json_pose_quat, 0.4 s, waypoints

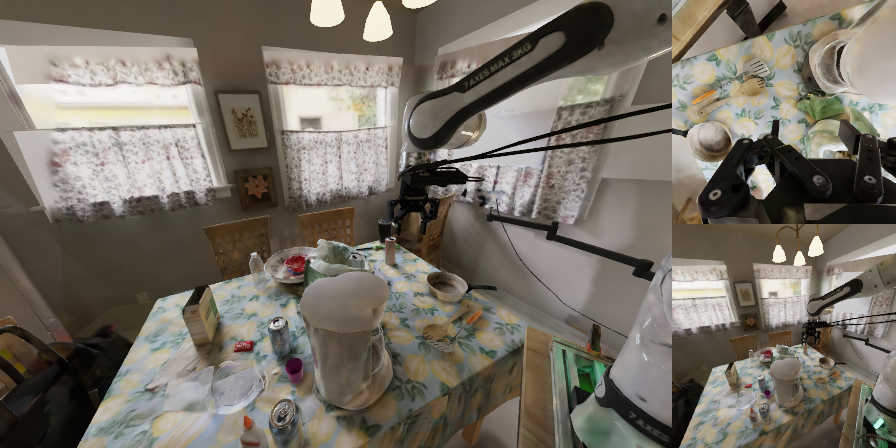R 445 -66 407, -1 9 -100, 67 74 6, 70. Camera 228 478 663, 63 -69 -36, -75 -66 -7
{"arm": {"position": [0.445, -0.066, 0.407], "rotation": [0.022, -0.359, -0.932, -0.040], "gripper": 0.070}}

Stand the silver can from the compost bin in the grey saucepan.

{"arm": {"position": [0.546, -0.098, 0.366], "rotation": [0.038, -0.583, -0.808, -0.071]}}
